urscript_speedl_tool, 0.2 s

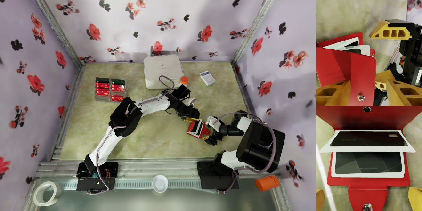R 275 825 314, -63 73 26, 39 0 92, 92. L 206 781 364, 75 58 -32, 54 -81 -22, 38. Camera 851, 0 86 50, 100 0 0

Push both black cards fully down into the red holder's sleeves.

speedl(in_tool([0.001, -0.001, -0.006, 0.00, 0.00, 0.00]), a=5) # right
rq_move(0) # right
speedl(in_tool([0.000, 0.000, 0.000, 0.00, 0.00, 0.00]), a=5) # left
rq_move(150) # left
